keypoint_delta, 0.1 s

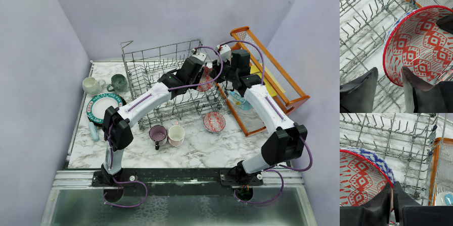R 206 677 600, -42 48 77, 87 -3 49, 6. L 109 683 571, 35 51 79, 91 4 -42, 36. Camera 948, 1 87 49, 100 -1 0

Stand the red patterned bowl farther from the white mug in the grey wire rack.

R500500500505500503496500497 L505495509496489510503492503
